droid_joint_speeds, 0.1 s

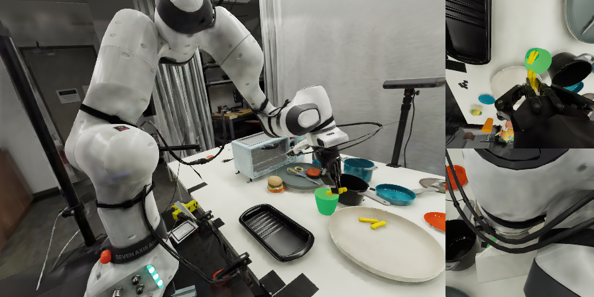R joints 26 30 -33 -122 7 155 66, 594 -112 126, 9 -23 -97, 96 28 2, 20. Camera 61 -420 504, 40 86 -32, 87 -46 -16

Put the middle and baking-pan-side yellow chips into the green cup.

[0.19, 0.07, -0.10, 0.00, -0.13, 0.05, 0.11, 1.00]
